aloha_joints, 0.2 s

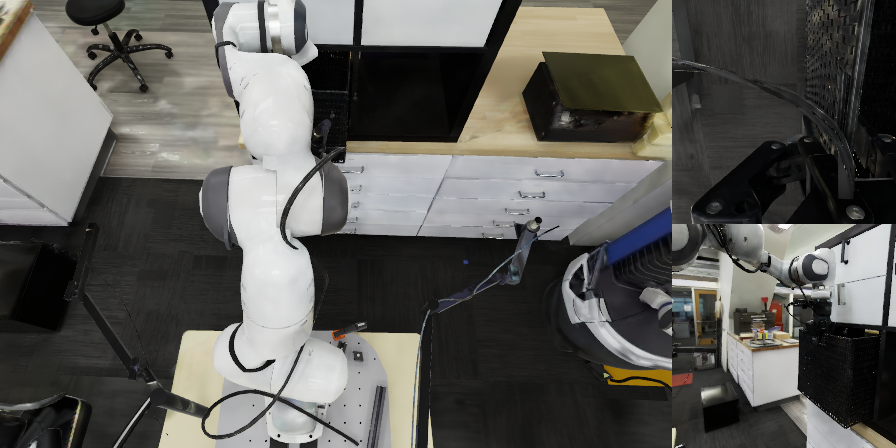R joints -13 22 18 -81 -6 101 98, 669 22 314, -2 1 -100, 100 -4 -2, 31. Camera -78 -105 1047, 45 0 -89, 1 -100 0
[-0.221, 0.388, 0.316, -1.406, -0.112, 1.762, 1.703, 0.35]

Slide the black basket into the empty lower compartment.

[-0.221, 0.378, 0.314, -1.453, -0.122, 1.816, 1.708, 0.00]
